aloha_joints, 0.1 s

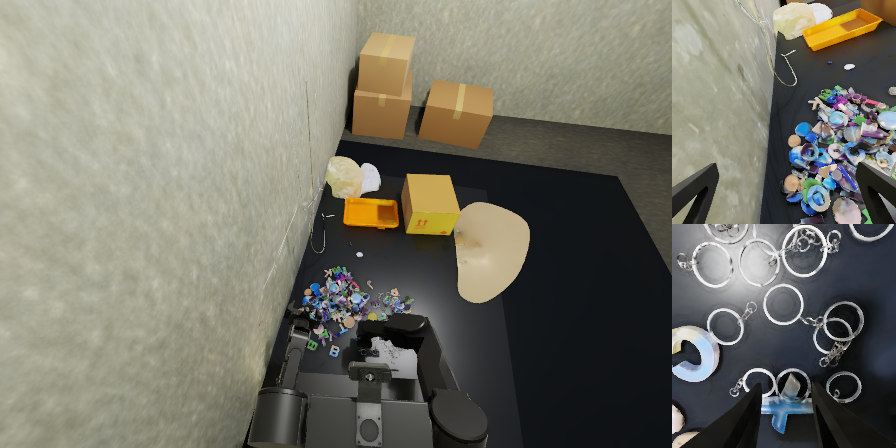R joints -52 2 122 -45 125 -16 -44, 384 -52 26, 4 -12 -99, -100 4 -5, 37. L joints -5 -11 -6 104 -6 -1 -32, 434 222 281, 92 0 -40, -13 -95 -29, 99. Camera -53 69 1472, 62 3 -79, 5 -100 0
[-0.088, -0.197, -0.106, 1.822, -0.101, -0.022, -0.565, 0.99, -0.906, 0.043, 2.136, -0.787, 2.178, -0.279, -0.765, 0.37]

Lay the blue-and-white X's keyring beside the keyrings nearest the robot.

[-0.088, -0.197, -0.106, 1.822, -0.101, -0.022, -0.565, 0.99, -0.915, 0.063, 2.128, -0.829, 2.174, -0.269, -0.780, 0.38]
